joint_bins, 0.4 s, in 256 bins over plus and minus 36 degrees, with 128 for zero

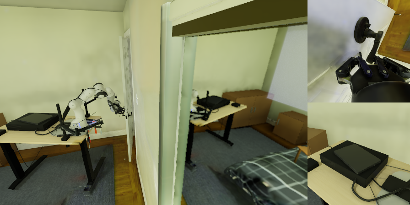R joints -4 52 43 -116 -140 154 48, -464 -452 -22, -50 -42 -75, 80 11 -59, 36. Camera -1005 1660 999, 3 -93 -37, -100 -3 0

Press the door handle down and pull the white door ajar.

116 106 140 103 134 126 137 182
